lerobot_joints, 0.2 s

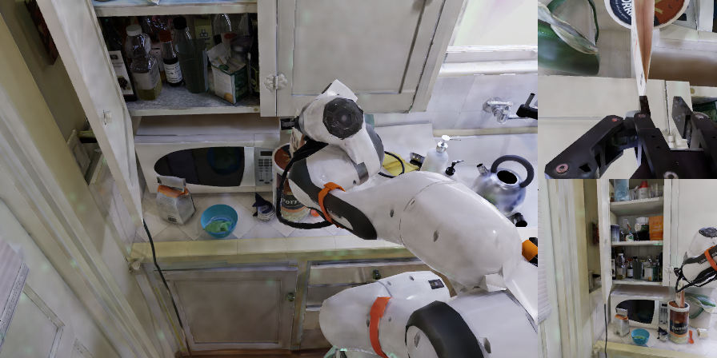R joints -30 -46 0 -160 -19 164 23, 419 -231 430, 62 -46 -64, 60 80 1, 28. Camera -80 400 1077, 48 -49 -73, -71 -70 0
{"j1.pos": -29.7, "j2.pos": -46.3, "j3.pos": 0.1, "j4.pos": -159.9, "j5.pos": -18.8, "j6.pos": 164.3, "j7.pos": 23.5, "grip.pos": 32}

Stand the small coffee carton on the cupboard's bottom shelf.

{"j1.pos": -33.5, "j2.pos": -43.9, "j3.pos": 2.2, "j4.pos": -160.0, "j5.pos": -20.2, "j6.pos": 168.9, "j7.pos": 25.7, "grip.pos": 32}
